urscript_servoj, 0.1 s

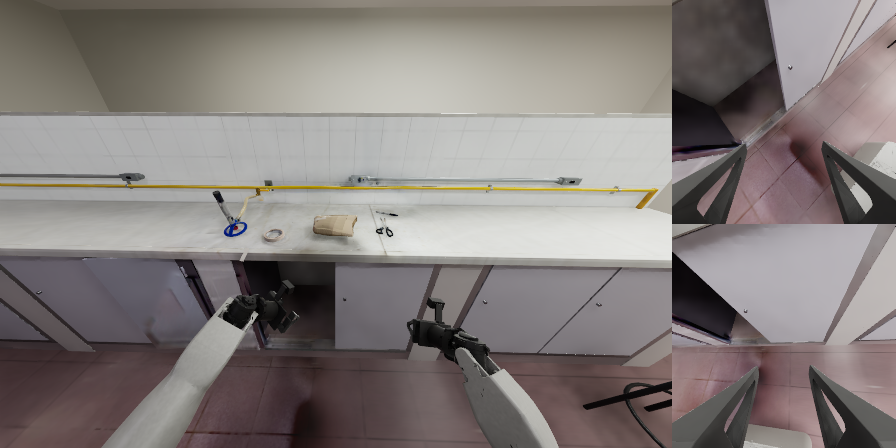R joints 8 -20 5 119 -52 -54 -28, 540 -220 -98, 74 17 -66, 2 -97 -23, 60. L joints 7 37 -13 -106 6 51 40, 593 232 -92, 53 -43 -73, -68 -73 -7, 90. Torso joints -380. Base. Head 0 29. Camera 149 60 520, 87 0 -49, 0 -100 0
servoj([0.1429, -0.3549, 0.0861, 2.0782, -0.9086, -0.9379, -0.4867]) # right
rq_move(85) # right
servoj([0.1163, 0.6496, -0.2198, -1.8460, 0.0979, 0.8837, 0.6974]) # left
rq_move(1) # left
set_torso([-0.380])
set_base([0.000, 0.000, 0.0000])
set_head([0.0000, 0.5044])

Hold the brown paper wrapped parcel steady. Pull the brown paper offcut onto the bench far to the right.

servoj([0.1409, -0.4078, 0.0973, 2.1604, -1.1867, -0.9304, -0.6563]) # right
rq_move(86) # right
servoj([0.2031, 0.7273, -0.2832, -1.8452, 0.1130, 0.8708, 0.8291]) # left
rq_move(2) # left
set_base([0.000, 0.000, 0.0004])
